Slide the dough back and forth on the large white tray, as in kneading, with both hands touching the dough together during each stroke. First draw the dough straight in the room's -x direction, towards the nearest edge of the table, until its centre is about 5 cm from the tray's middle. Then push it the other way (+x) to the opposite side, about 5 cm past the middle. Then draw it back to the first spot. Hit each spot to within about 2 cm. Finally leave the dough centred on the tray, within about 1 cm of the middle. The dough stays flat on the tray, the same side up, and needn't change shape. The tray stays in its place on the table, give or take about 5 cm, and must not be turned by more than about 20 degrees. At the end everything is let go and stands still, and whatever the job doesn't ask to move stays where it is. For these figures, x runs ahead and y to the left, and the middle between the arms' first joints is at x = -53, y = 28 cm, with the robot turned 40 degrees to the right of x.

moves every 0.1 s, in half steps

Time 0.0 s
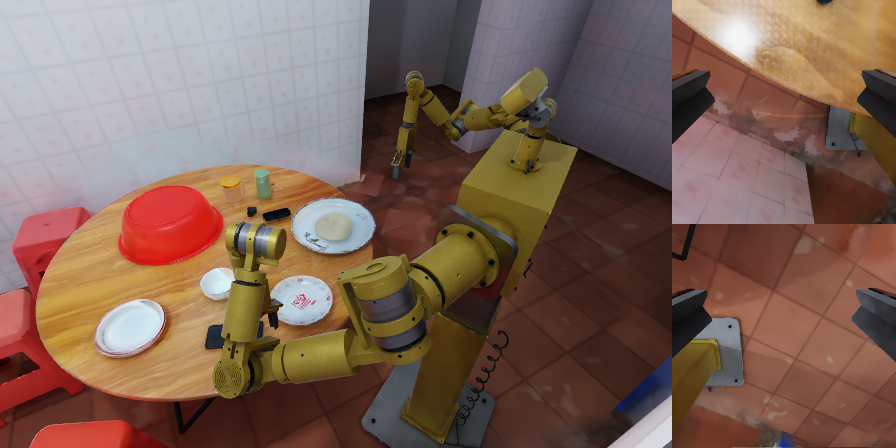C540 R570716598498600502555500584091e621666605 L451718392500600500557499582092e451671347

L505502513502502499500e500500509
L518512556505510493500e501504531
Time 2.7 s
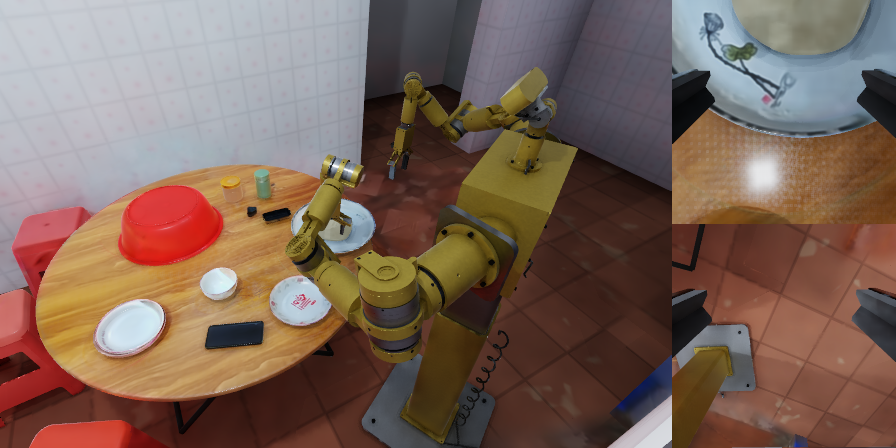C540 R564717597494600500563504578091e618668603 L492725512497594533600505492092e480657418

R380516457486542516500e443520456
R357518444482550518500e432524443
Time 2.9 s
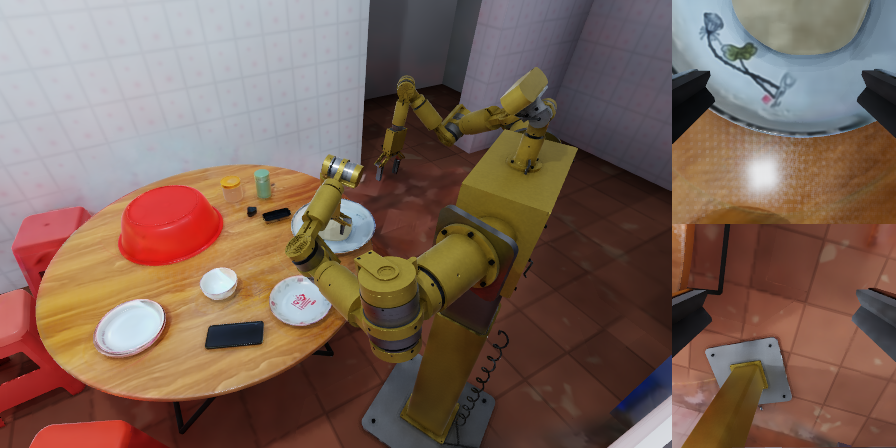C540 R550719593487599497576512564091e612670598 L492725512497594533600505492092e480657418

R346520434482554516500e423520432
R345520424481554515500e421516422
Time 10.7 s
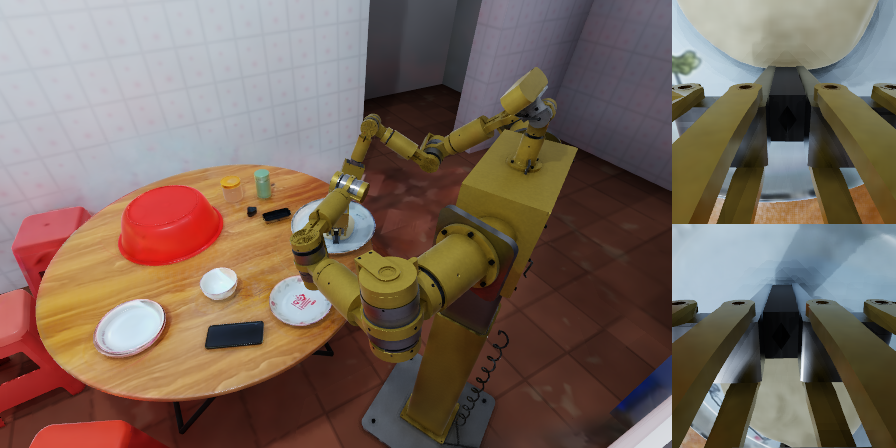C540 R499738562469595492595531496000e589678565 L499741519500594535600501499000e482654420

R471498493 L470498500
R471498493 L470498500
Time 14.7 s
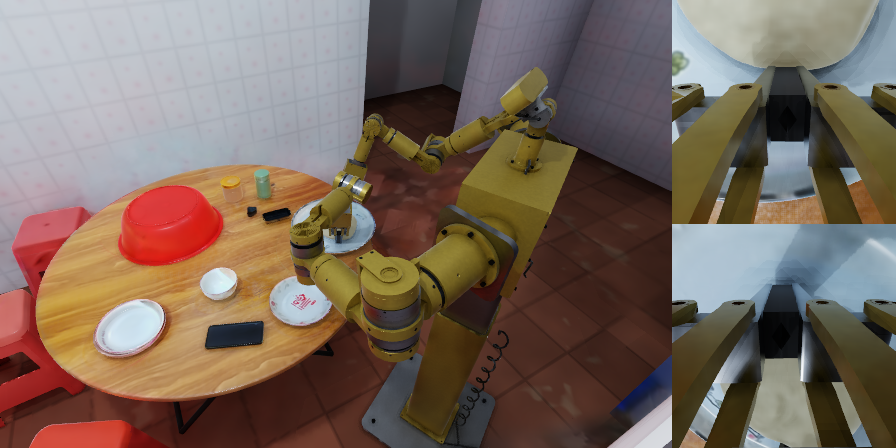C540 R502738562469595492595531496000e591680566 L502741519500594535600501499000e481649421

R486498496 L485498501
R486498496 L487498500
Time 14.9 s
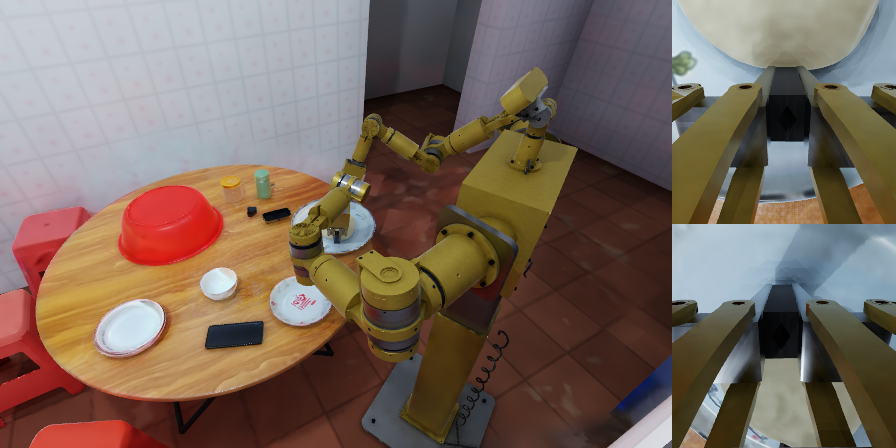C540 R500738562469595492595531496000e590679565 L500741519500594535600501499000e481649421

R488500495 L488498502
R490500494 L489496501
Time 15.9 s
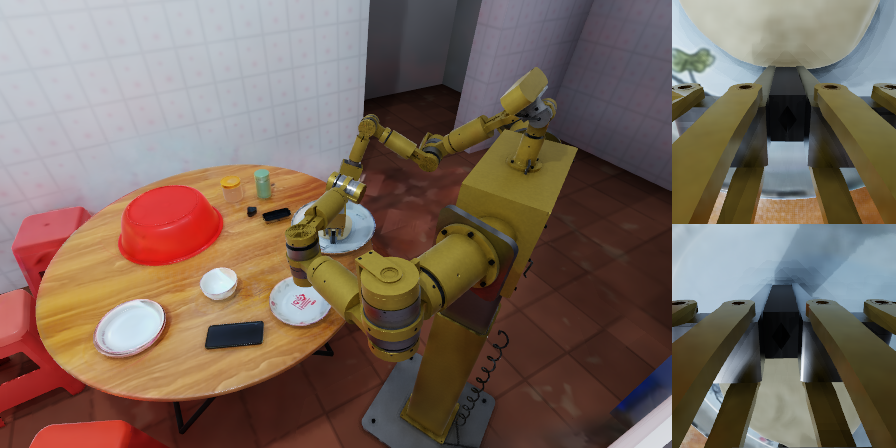C540 R497739562469595492595531496000e588678565 L497741518500594535600501499000e479650420

R500500504 L501498497
R500500504 L500498496
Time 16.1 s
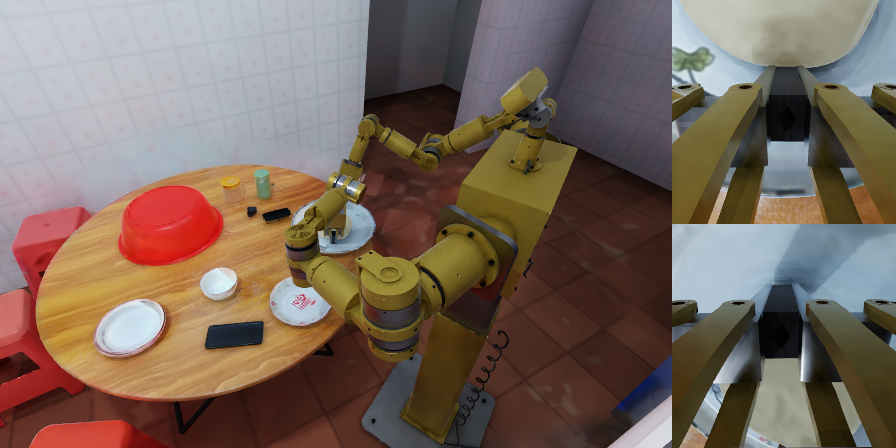C540 R497739562469595491595531496000e588677565 L497740518500593535600501499000e478650420

R500500504 L500500496
R500500504 L498500496e495490498
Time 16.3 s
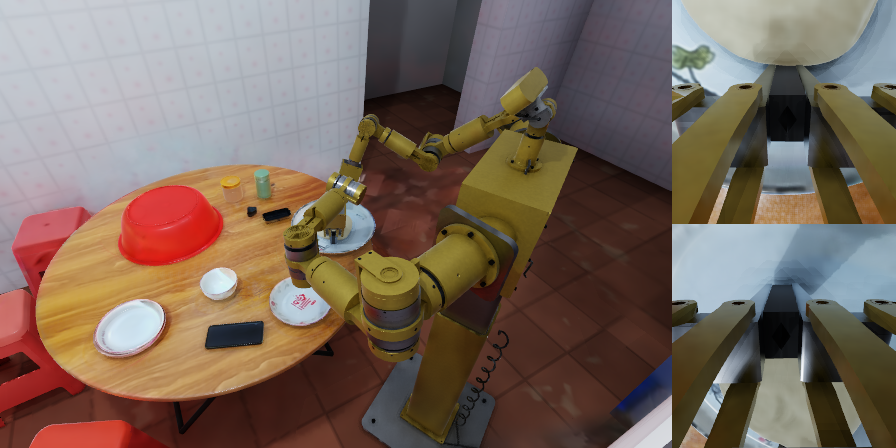C540 R497739562469595491595531496000e588677565 L497740518500593536600501499000e478650419

R500500504 L500498496e495490498
R500500504 L495498496
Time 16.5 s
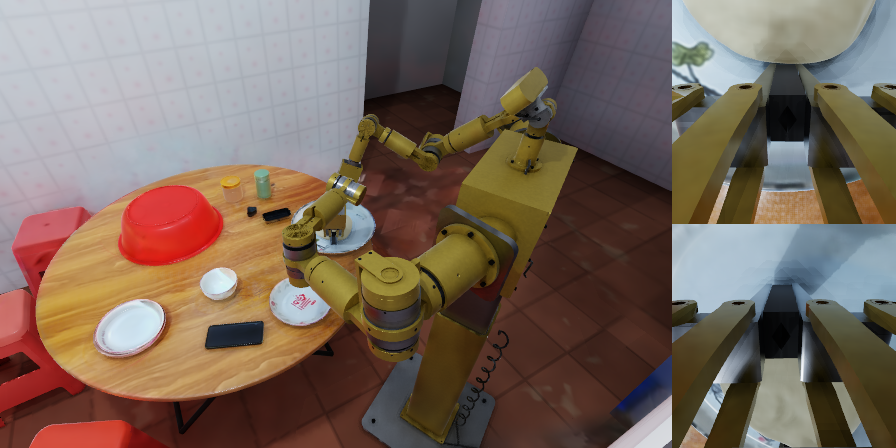C540 R497739562469595491595531497000e588677565 L497740517500593536600501499000e477649419

R501500506 L498500496
R501500506 L500500496
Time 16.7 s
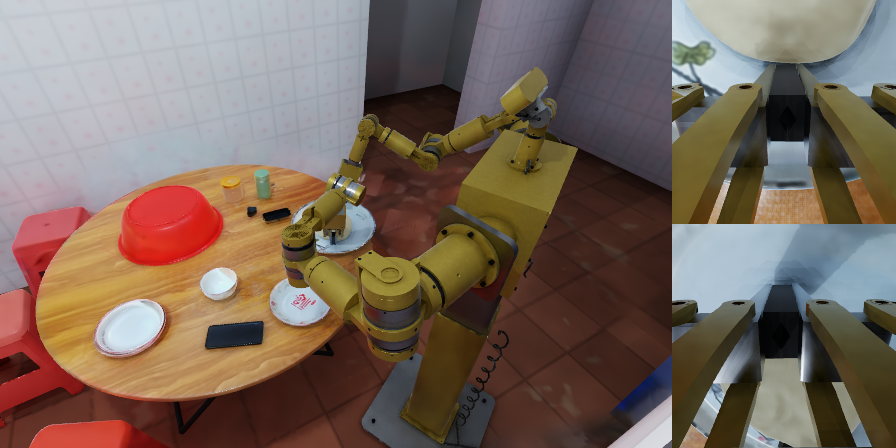C540 R497739562469595491595531497000e588677565 L497740517500593536600501499000e477649419

R500500504 L500500496
hold
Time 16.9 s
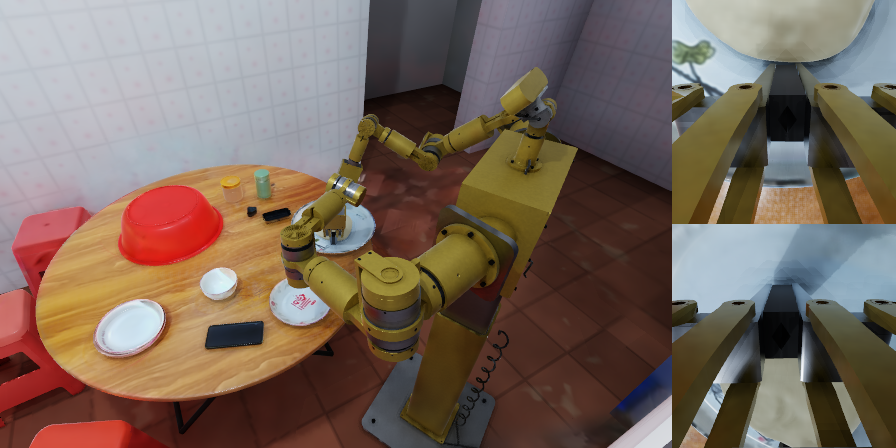C540 R497739562469595491595531497000e588677565 L497740517500593536600501499000e476649418

hold
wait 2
R504472512500500500540 L500470487500500500540
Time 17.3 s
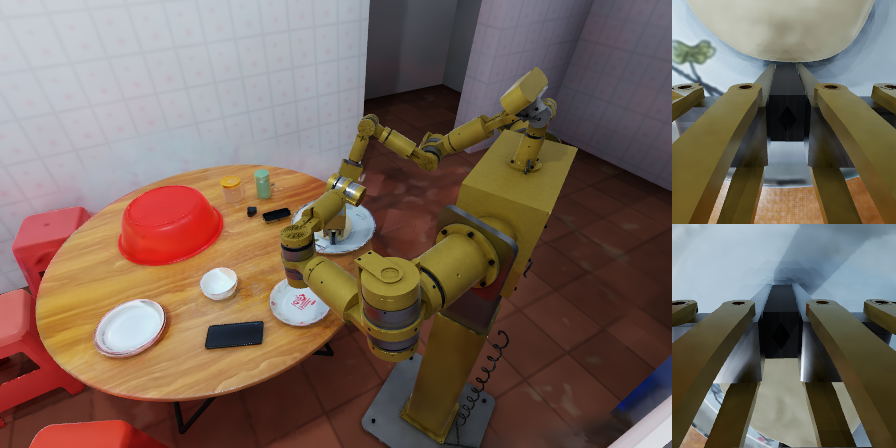C540 R498738562470595490595530497004e588677565 L497739516500593536600501499004e475648418

R507444521500500500540 L501442472500500500540
R512420527501500502540 L499420460500502500540
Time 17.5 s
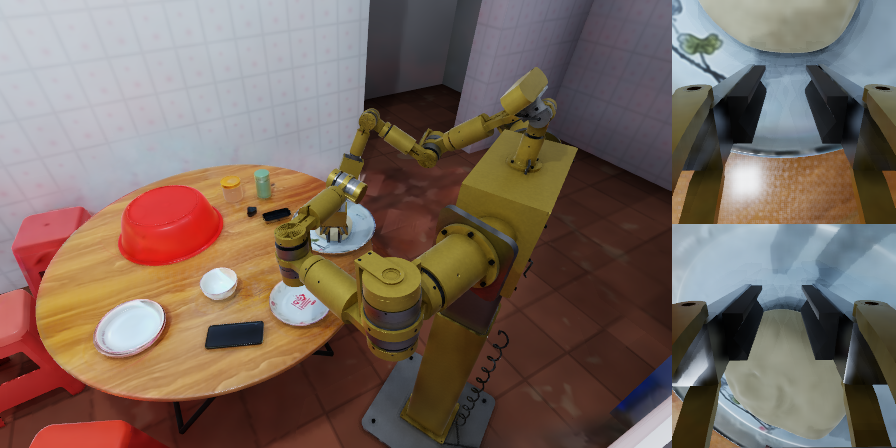C540 R499734564470595490595530497027e588675567 L498735513500593536600501499028e473646417

R521408527501500502540 L499408451500502500540
R525408525501500502540 L498406449503500501540
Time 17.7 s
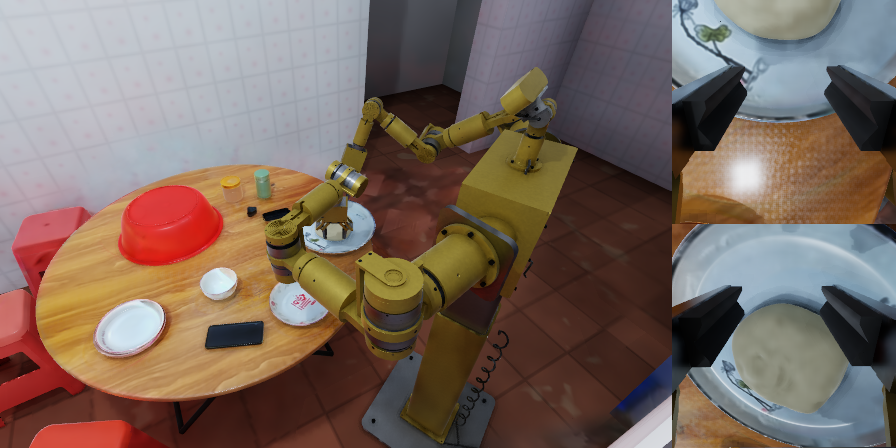C540 R503723567470595490595530498062e587671571 L498723506500594535600500499063e468640413

R528410524501500502536 L500410448503500501535
R521434518503502501520 L498432462500500500519
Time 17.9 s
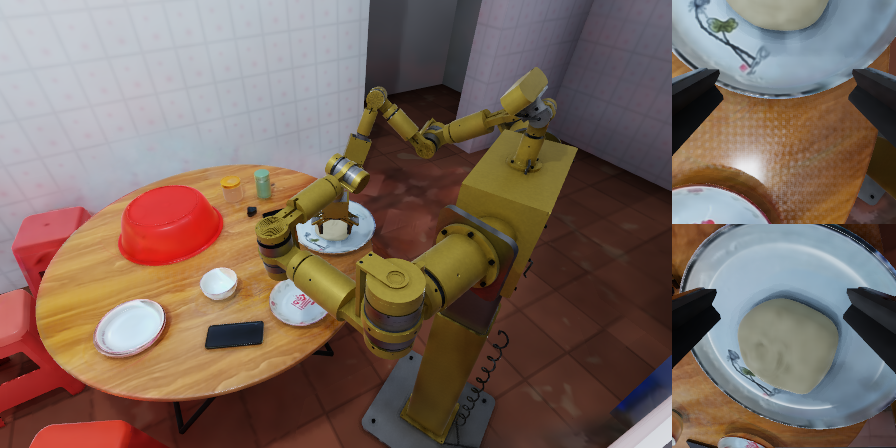C540 R506714569470595490595530498085e586667573 L499714501500594535600500499086e464636410

R512456514503502501508 L497454477501500502507
R505476504 L499478489
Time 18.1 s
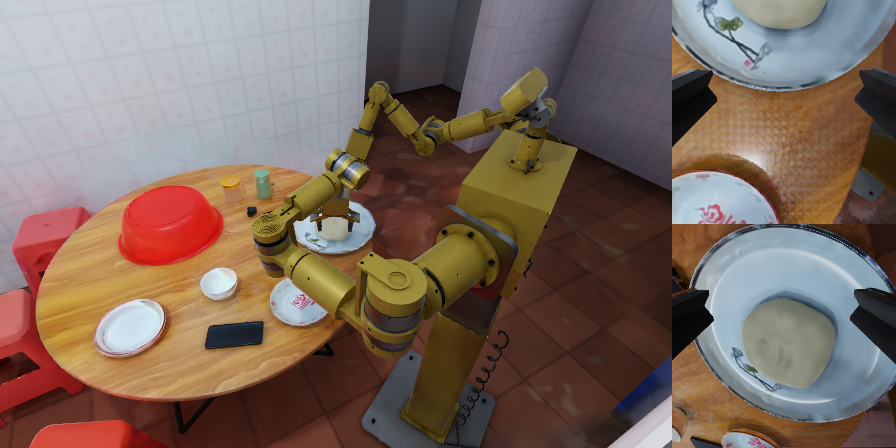C540 R507710570470595491595530498089e586666574 L499711499500593536600501499090e463634409

R499492503 L499494498
hold
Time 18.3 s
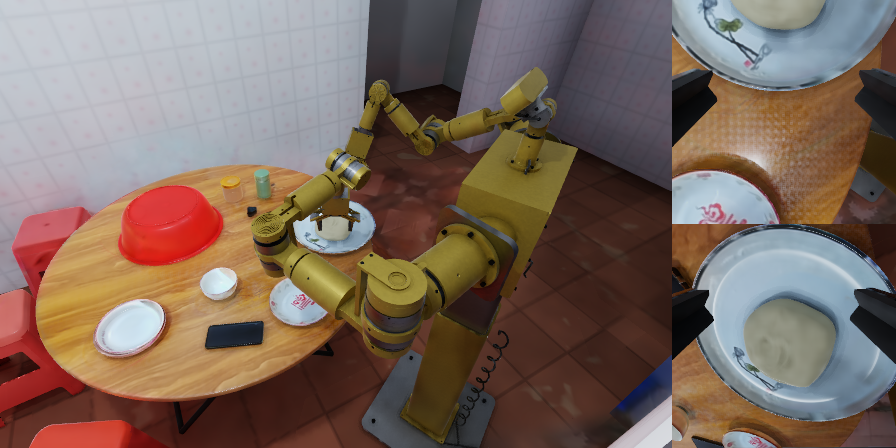C540 R507710570470595491595530498089e585665574 L499710498500593536600501499090e463634409

hold
hold
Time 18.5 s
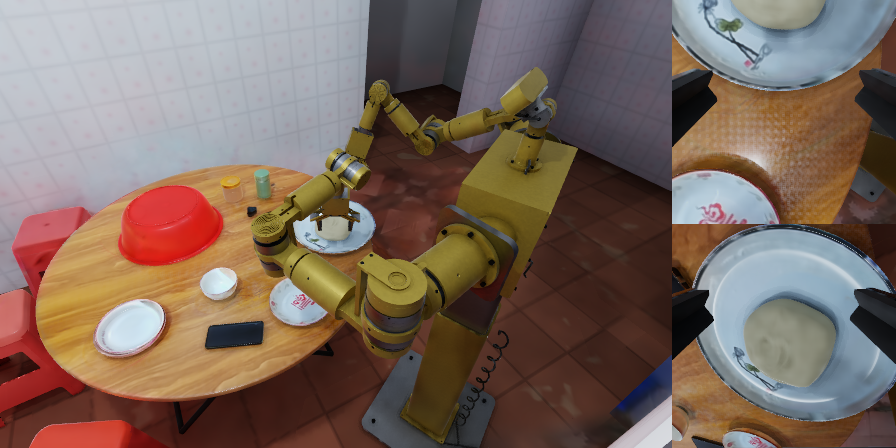C540 R507710570470595491595530498089e585665574 L499710498500593536600501499090e463634409

hold
hold
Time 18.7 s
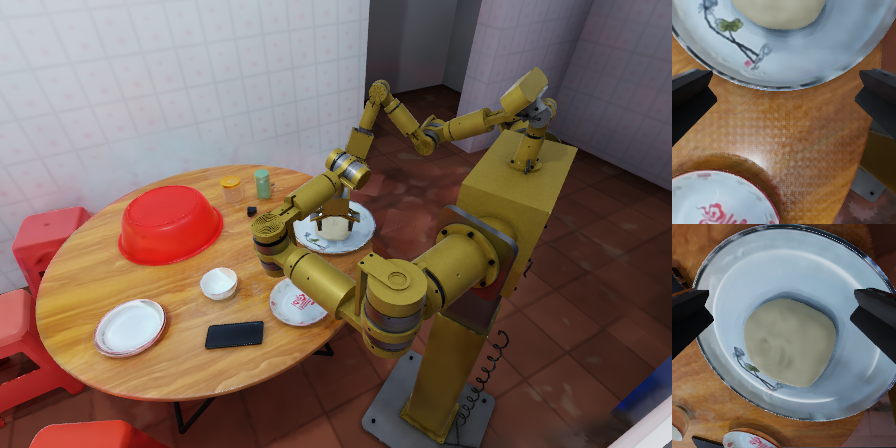C540 R507710570470595491595530498089e585665574 L499710498500593536600501499090e463634409

hold
hold
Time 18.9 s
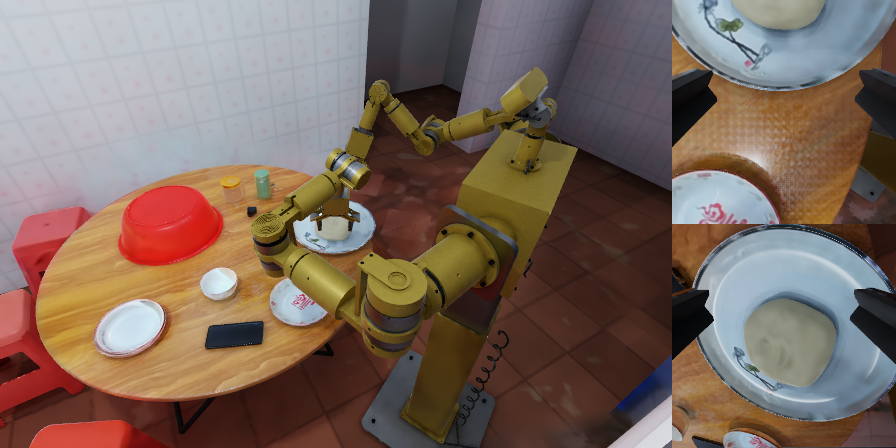C540 R507710570470595491595530498089e585665574 L499710498500593536600501499090e463634409

hold
hold
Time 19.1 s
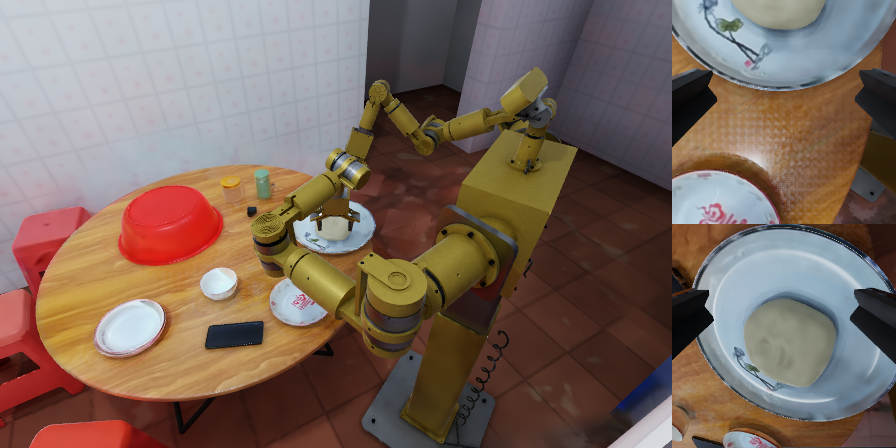C540 R507710570470595491595530498089e585665574 L499710498500593536600501499090e463634409

hold
hold
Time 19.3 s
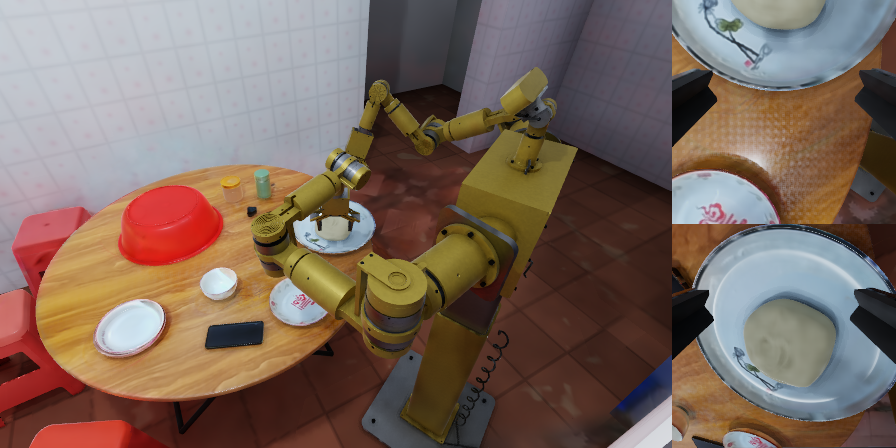C540 R507710570470595491595530498089e585665574 L499710498500593536600501499090e463634409

done
